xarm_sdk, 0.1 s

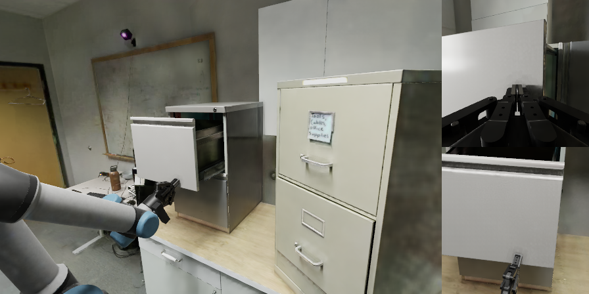R 468 111 377, 90 -9 42, 42 1 -91, 1. Camera -183 -561 739, 81 54 -23, 54 -84 -4
arm.set_servo_cartesian([468.3, 110.9, 377.2, -65.4, 2.6, -94.5])
arm.set_gripper_position(14)

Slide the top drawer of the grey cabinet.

arm.set_servo_cartesian([485.3, 109.6, 379.2, -65.1, 2.7, -94.6])
arm.set_gripper_position(4)
